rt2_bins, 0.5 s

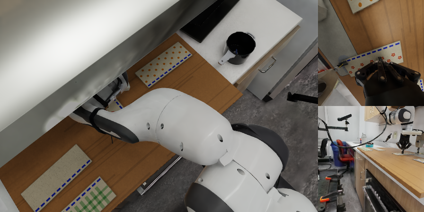R 730 40 61, 1 0 -100, -92 40 -1, 0. Camera 325 141 907, 28 -26 -93, -68 -73 0

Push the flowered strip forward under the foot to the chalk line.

0 128 128 133 128 129 129 255
